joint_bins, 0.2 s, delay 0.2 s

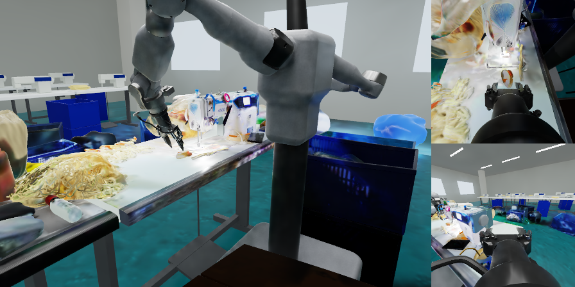R joints -117 45 98 86 52 -6 -75, 302 -561 204, 83 49 -27, 50 -87 -2, 88. L joints 107 32 -46 -106 -53 0 43, 379 232 45, 0 -47 -88, -100 2 0, 62. Camera -383 1030 362, 56 -78 -27, -81 -58 0

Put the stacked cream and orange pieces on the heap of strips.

128 128 128 128 128 128 128 255 131 126 127 119 120 141 112 183
